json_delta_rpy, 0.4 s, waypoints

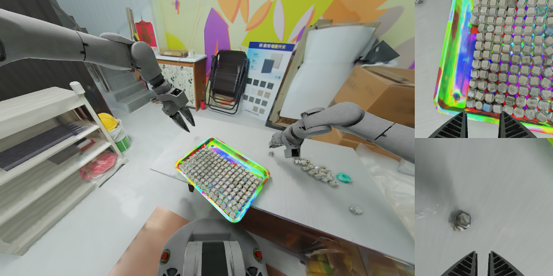R 579 -358 113, 52 -5 -85, 2 100 -4, 12. L 571 106 263, 8 -40 -92, -76 57 -31, 34. Base. Camera 51 25 646, 75 -1 -66, -1 -100 0

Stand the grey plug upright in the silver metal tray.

{"right": {"position": {"x": 4.0, "y": -11.1, "z": -4.4}, "rotation": {"roll": 1.3, "pitch": 1.7, "yaw": -4.8}, "grip": 0.17}, "left": {"position": {"x": -0.7, "y": -0.3, "z": -0.5}}}
